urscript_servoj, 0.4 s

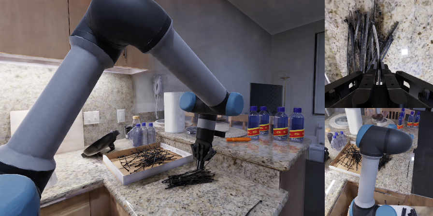R joints -186 -59 91 -108 -89 4, 602 78 75, -23 4 -97, -17 -99 0, 5. Camera 44 -297 365, 68 73 -7, 73 -68 -2
servoj([-3.2441, -1.0372, 1.5881, -1.8891, -1.5541, 0.0616])
rq_move(241)

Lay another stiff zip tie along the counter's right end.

servoj([-3.3216, -1.1441, 1.6548, -1.8568, -1.5706, -0.0105])
rq_move(255)
